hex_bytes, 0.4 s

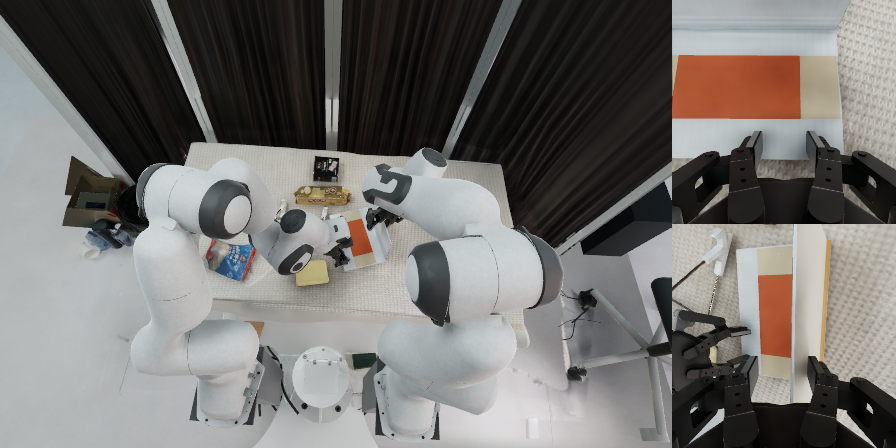R 150 1063 539, -30 95 -8, 92 31 24, 45. L 48 1168 492, 43 90 12, 26 0 -97, 40. Camera 1190, 2 89 45, 100 -2 0

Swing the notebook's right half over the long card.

7FD6919366567FA7F478780981D69A7DB80D82D875
